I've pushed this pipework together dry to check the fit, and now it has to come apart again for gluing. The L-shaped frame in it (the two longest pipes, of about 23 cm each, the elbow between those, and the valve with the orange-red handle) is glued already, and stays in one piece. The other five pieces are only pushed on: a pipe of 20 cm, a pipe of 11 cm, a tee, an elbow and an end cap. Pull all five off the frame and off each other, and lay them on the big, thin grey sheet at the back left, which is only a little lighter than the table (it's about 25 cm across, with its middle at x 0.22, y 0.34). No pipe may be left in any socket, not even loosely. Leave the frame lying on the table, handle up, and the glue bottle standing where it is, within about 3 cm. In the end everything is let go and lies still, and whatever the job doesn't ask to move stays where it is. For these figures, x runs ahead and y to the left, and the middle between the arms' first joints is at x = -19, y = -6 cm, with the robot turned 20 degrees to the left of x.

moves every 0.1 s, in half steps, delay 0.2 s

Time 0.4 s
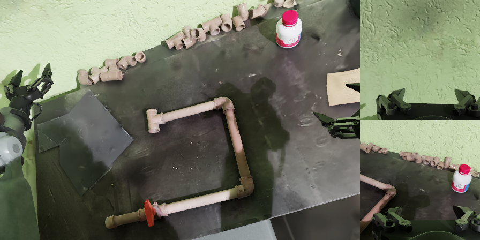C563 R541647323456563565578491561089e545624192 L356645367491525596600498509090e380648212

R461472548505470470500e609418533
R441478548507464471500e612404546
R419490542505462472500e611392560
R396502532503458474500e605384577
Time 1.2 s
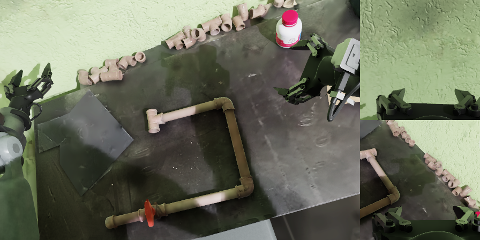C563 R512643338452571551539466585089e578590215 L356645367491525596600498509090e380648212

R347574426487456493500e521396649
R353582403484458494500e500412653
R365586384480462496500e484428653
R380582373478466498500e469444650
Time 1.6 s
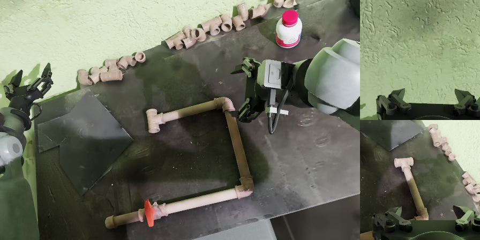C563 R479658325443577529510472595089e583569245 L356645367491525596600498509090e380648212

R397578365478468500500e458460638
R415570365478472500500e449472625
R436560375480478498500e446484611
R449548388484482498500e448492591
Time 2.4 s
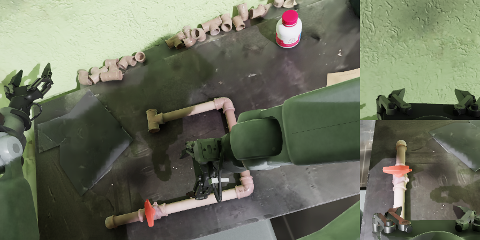C563 R454678287439579497485493599089e570560281 L356645367491525596600498509090e380648212

R497502492
hold
hold
hold
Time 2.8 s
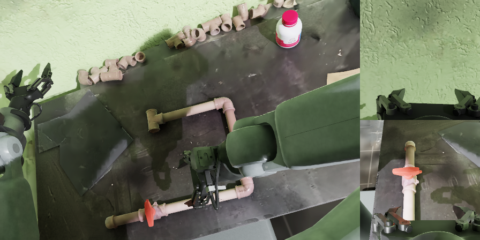C563 R453678285439579495484494599089e568560284 L356645367491525596600498509090e379647210

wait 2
R500502498 L510504485500504504500
R500504496 L519508472501508508500
R500506496 L529516453501514514500e452492437
R500506496500498502500 L538518444498516518500e441486426
R500508496 L540520440498518520500
R502510496 L546518440500520516500
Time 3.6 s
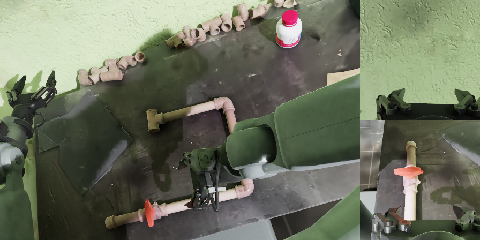C563 R452679284439579494484494598089e568561285 L361648359497525597600507502090e374646201

R501510494 L538522440500518516500
R500508496502500502500 L538522440498516518500
R501508494 L542520440498516518500
R503510494 L544518440498518516500
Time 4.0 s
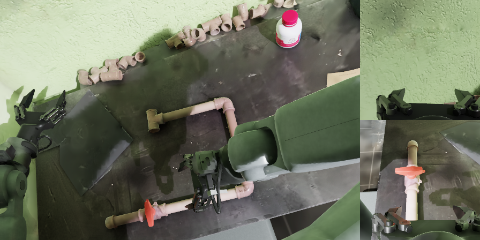C563 R452681283438578495483493598089e567562286 L370653345507525597597521488090e366642186

R500510496500500502500 L543522438498518516500
R500508496 L540522440498516516500
R502510496 L542526440494516516500
R500508496 L542524440494516516500
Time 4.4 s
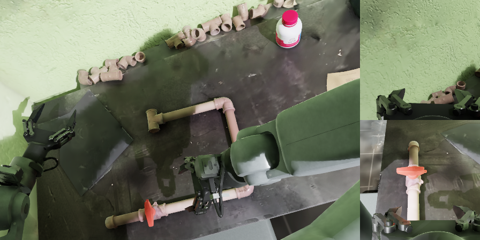C563 R452682282437577495484493598089e567562286 L377656335514527595593531478090e362637176

R500508496500498502500 L540522442494514518500
R500508496 L540526442492512517500
R502510496 L540526442490512517500
R500508496500500502500 L540528442488510517500
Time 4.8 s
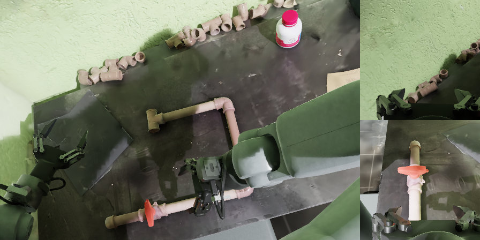C563 R452684281436577494483493598089e566563287 L385663322520535592585541466090e358631167

R498508496 L540530444486508517500
R502510496 L542532444484506518500
R501508494 L538530444482508516500
R500506496502500502500 L540528444480510514500
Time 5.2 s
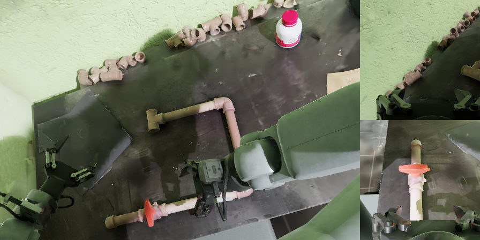C563 R452685280435576494483494598089e566564287 L391669312518545587578548459090e355627163

R500506496 L534530443480514514500
R502510496 L538530442481516510500
R500508496500498502500 L532530439479520510500e480482496
R500508496 L534528439479522510500e480484498
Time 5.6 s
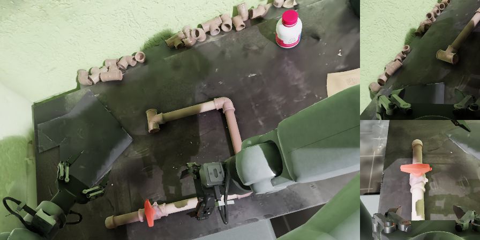C563 R452686279435575495484493598089e565565288 L398675300521559578569548446090e350623161

R502508496 L526526440481524510500
R500508496 L528528439481528508500
R498506496 L524526440479530508500
R500506496500500502500 L524524442481530508500e474488515
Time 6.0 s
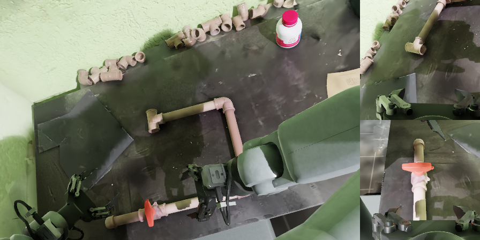C563 R452687279434575494483493598089e565566288 L404682287529572563555542428090e345619162

R500504500 L513512467489518507500e498500504
R502506500 L513512471489516505500
R500504500 L515512467489518505500
R500504498 L511514467489520505500
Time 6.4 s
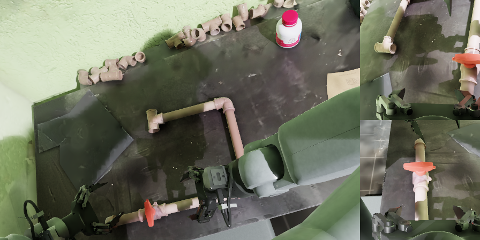C563 R452688278433574494483493598089e564567289 L408686277535580548538535414090e340616165

L510508479494512503500e506506501
L503506486496510504500e512512497
R500502500 L508506483494510501500
R498502500502500502500 L503506486496510504500
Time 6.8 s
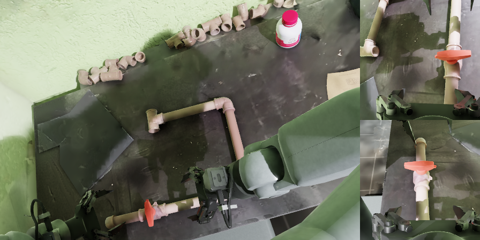C563 R452689277433574494483493598089e564567289 L410688272537583541529531410090e338616167

L503506486496508504500
R500502500 L503506488496506504500e512510497
R500502500 L503506490496506502500e517514494
L505504492498506500500
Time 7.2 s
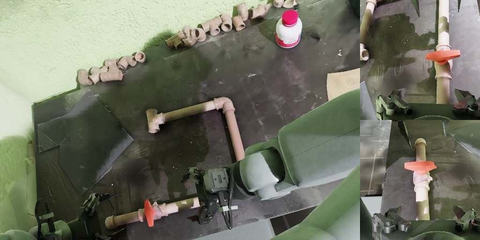C563 R452689277433574494483492598089e564567289 L411689269538586535523528407090e339617168

L501506492498506502500
R500502500 L501504490496506502500
L501502494e513508495
Le513508491
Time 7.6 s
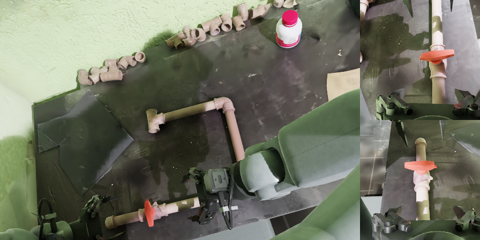C563 R452689277433574494483492598089e564567289 L411690268539586532519527406090e340619168

hold
hold
hold
R496510498500500500464 L502512498500498500460
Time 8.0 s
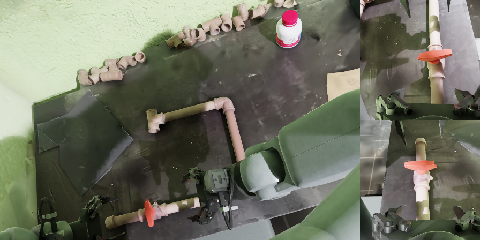C563 R452689277433574494483492598089e563568290 L411690268539587532519527405090e342619167

R495520493500500500464 L506524497500500500460
R493530489500498500473 L509534495500500500471
R491532489498500500492 L508534497500500500490e527518491
R491528491 L508530497e529518491
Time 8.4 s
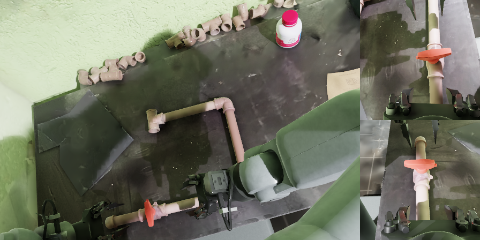C563 R451693277432573495483492598055e561570292 L412693268538586533519527406052e343621166

R495516491 L504518498
R497514494 L500514502
R496514498 L502514502
R496514498 L504516502
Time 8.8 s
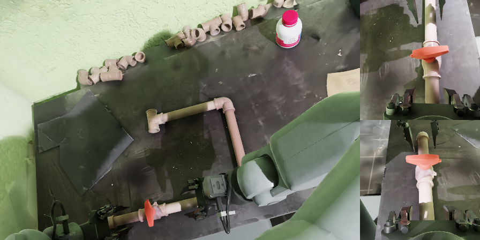C563 R450697276432573494483492598054e558573294 L413698267538587532519527406051e347623165

R498512498 L504512502e517510496
R498510498 L502510502e519510494
R498510498 L502510500
R496510498 L500512500
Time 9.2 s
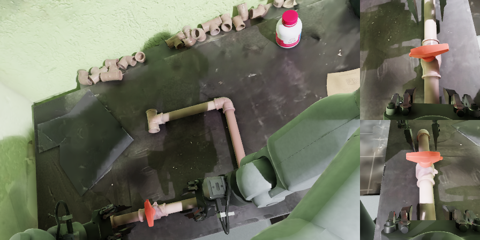C563 R449699275432574494483492598054e556575296 L414700268539586532519527406051e349624165

R498510498 L502510500
R498506500 L502506500
hold
hold
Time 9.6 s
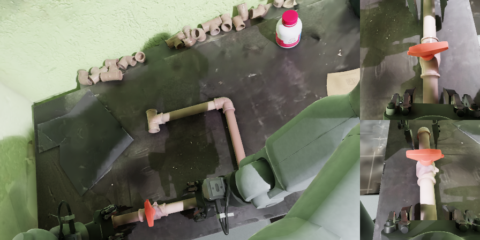C563 R449701275432574494483492598054e555576296 L414702268538587532519527405051e350625165

hold
hold
R500500500500500500460 L500500500500500500460
R500500500500500500460 L500500500500500500460
R500500500500500500460 L500500500500500500461
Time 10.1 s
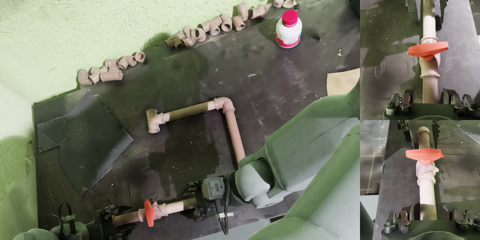C563 R448701275432574494483492598043e555576296 L414702268538587532519527406040e350625165

R500500498500498500475 L500500500500500500476
R500500498500498500475 L500500500500500500476
R500500498500500500475 L500500500500500500476
L492500499
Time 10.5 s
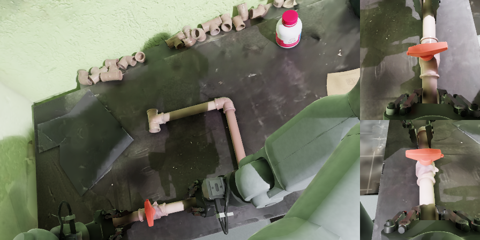C563 R448701276432573494483492598025e555576296 L414702268538587532519527406025e350625165

L484500496e503496490
L472500495e497490488
L464500494
L462502496
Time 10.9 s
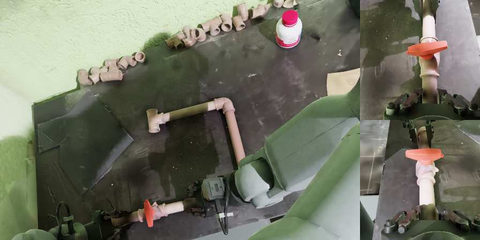C563 R448700275432573494483492598025e555576297 L412702267539586532519527405025e350624164

L470500495
L483500512500496502490
L493498529498494502490
L505496553498492500490
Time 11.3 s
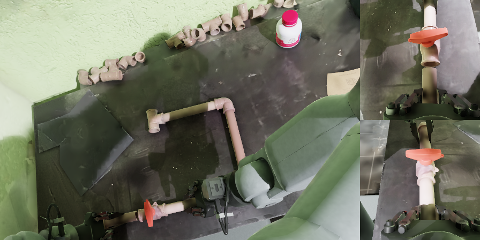C563 R448701275432573494483492598025e555576297 L406702267538587533520527406025e349623164

L509496565500490500490
L517496570500488500490
L521498567498488498490
L526498565498490498490
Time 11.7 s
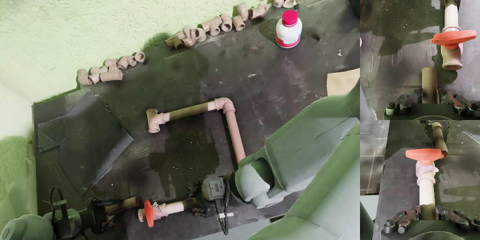C563 R448701275432573494483492598025e555576296 L408701279535587534526526407025e353630172

L526500565498490500490
L532500562498488500490e563546549
L536502560498488500490e574544544
L539502550498488498490
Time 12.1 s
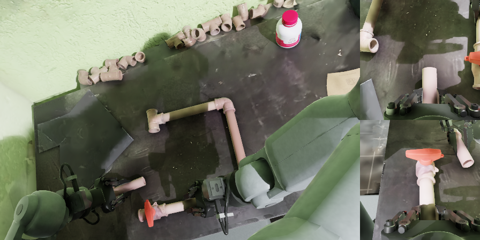C563 R448701275432573494483492598025e555576296 L413701293532587536534525409025e361639183

L532502543500490498490
L529504531498494500490e554520524
L514504518e549514509
L515500514500496498490
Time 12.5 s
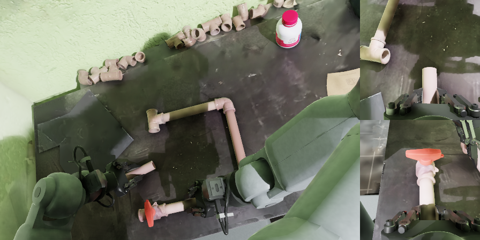C563 R448701275432573494483492598025e555576296 L420702302530588538540524412025e372644190

L509504513
L515504512498496500490
L513502511e527506509
L513500509500498498490e528506505
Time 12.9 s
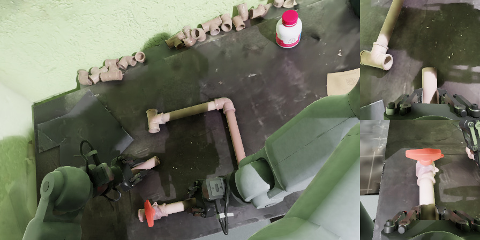C563 R448701275432573494483492598025e555576296 L423702304530587538542524412025e378647192

L509502507
L504504504498496500490
L505502507
L509500507
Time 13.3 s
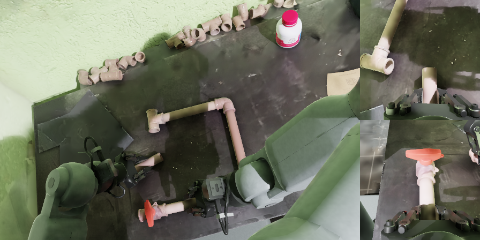C563 R448701275432573494483492598025e555576296 L425702306529587539544524413025e382647194

L506500505
L504500500e512502499
Le513502495
hold
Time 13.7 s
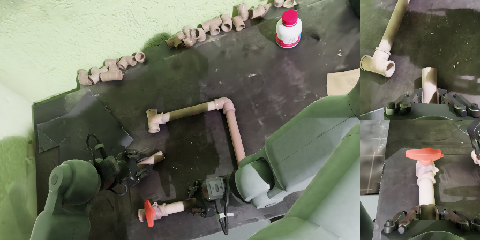C563 R448701275432573494483492598025e555576296 L426702308529587539544524413025e383648195

hold
hold
hold
R500500500500500500529 L498500500500498500533
R500500500500500500529 L500500500500500500533
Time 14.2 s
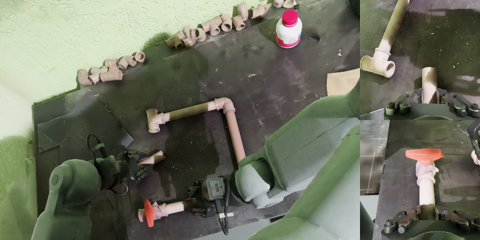C563 R448701275432573494483492598025e555576296 L426702307529588538544523413025e384648195

R500500500500500500525 L500498500500500500529
R500500500500500500508 L500498500500500500511
R502474502 L490500497503502494500
R504450504 L483502492503504486500
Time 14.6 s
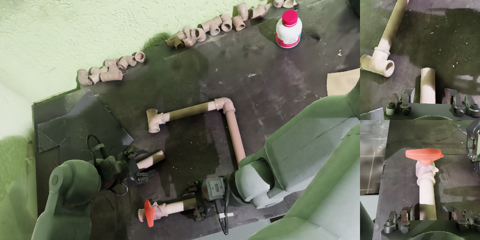C563 R448701275432573494483492598053e556575296 L426702307529588538544523413057e384648193

R490436521501500492500 L467506487504504482500
R476438538502500484500 L463504486506504481500
R468450533503498492500 L469506489503502488500
R460474538505494490500 L471508487501502488500e459488484
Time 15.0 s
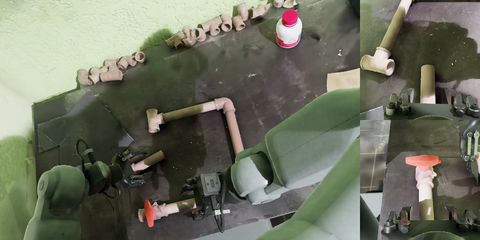C563 R448692278438578494484495599053e557570296 L423701306542581540543521412057e381647190

R459498546506494481500 L475504487504504482500e451486483
R445488563514484485500 L461510486504504484500
R449486565517476490500 L469508485502504484500
R457492570517478494500 L473508487501502486500
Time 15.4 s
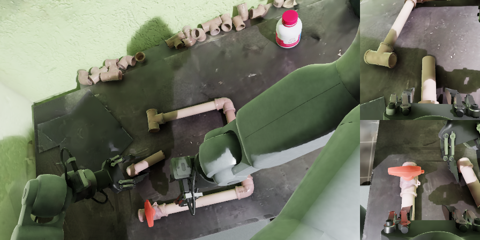C563 R441689286447585494478493597053e550566302 L418702303552575541543519412057e375645185

R457494570512480497500 L473508487501502488500
R457504568506484499500 L479508488501502490500
R456508572504486498500 L479506490501502492500
R471506543504492498500 L489506493e484494496
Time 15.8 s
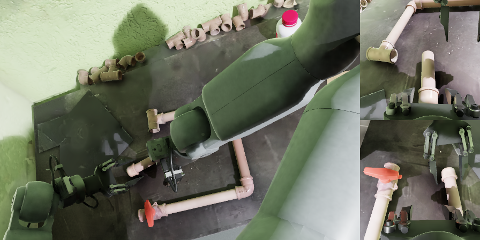C563 R433688298451587493465487593053e539563309 L413702302560568542543516411057e372643183

R479518532504496500500 L490506495500500498500
R482532522500496500500 L494504495500502496500
R483536524500494500500 L494502495
R487520513 L492504497
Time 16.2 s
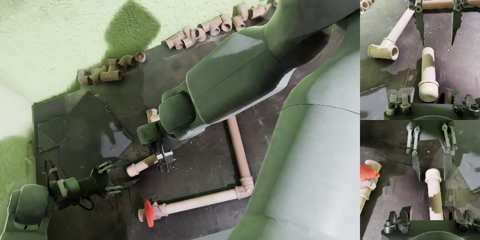C563 R429692306452587493461486591053e532563312 L412702301563566541542516411057e371643183

R493518505
R494520501
R496522502
R496520502
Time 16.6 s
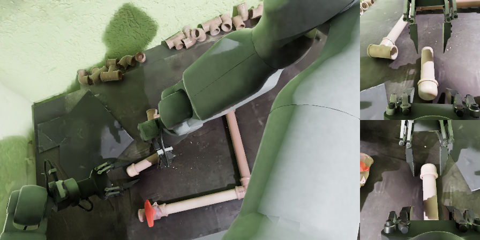C563 R428696308452587492460486590053e529566313 L412703300563566541543515411057e370642183

R496516502 L498500500
R496512500
R496510500
R496510502
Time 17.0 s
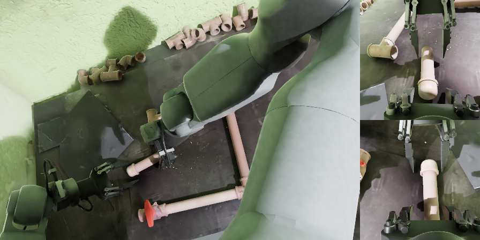C563 R428700308452587492460486590053e527569314 L411703300563566541542515411057e370642183

R496512502
R496510502 L498500500500500498500
R498504500
hold
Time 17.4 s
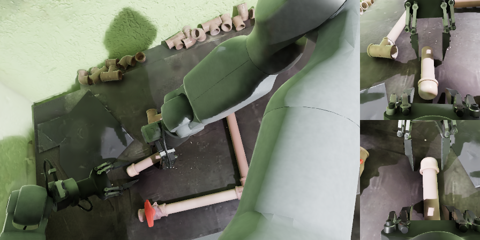C563 R427701308452587492460486591053e527570314 L411702300564565541542515411057e370642183

hold
hold
R496500504500498500460 L500498502500500500460
R495500510500498500460 L500498504500500500460
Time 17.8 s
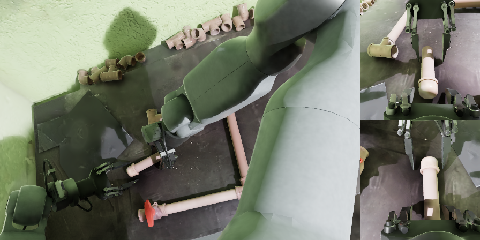C563 R427702309452587492460486590053e526570314 L411703300564565541543515411057e370642183

R495500510500500500460 L500498504500500500460
R495498506500500500475 L500500502500500500467
R498498504500500500475 L500500500500500500467
R498498504500500500475 L500500500500500500467
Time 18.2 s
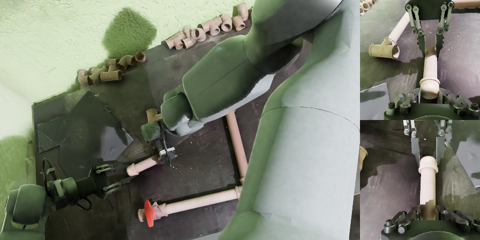C563 R427702309452587491459487590025e526570314 L411702301563565541543515411034e370642183

R499498506 L496500498
R501498506 L490500495
R503500506 L483500492
R507500509 L479502490
R511498511 L477502490
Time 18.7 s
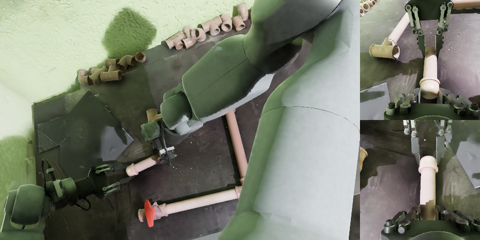C563 R427701309451587490459487590025e526570314 L410702300564565541542515411034e369642183

R509494509 L483496492
R506462505 L488464495
R504434500 L494432497
R500448504 L498448502
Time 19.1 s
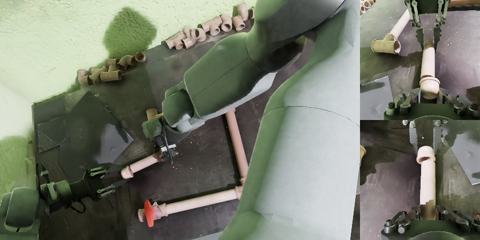C563 R429699310452587491459487590025e527568314 L406700298563566541543514411034e367641181

R497478506 L500480502
hold
hold
hold
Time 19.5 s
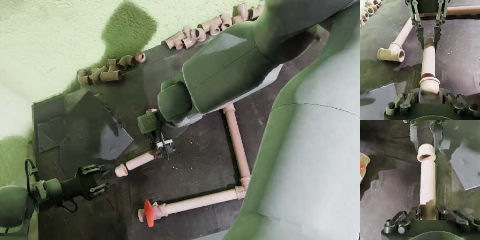C563 R428693311452587491459487590025e529563313 L406694299563565541542515411034e367641180

hold
R489490505500494498490 L498494502501492494490
R479482512500488498490 L495490506501484490490
R459474524502482496490 L491486509501476486490
R451472525503476494490 L489480511504470482490
R439474522503474492490 L481482508504468484490
R438480520505476488490 L476484504501466486490
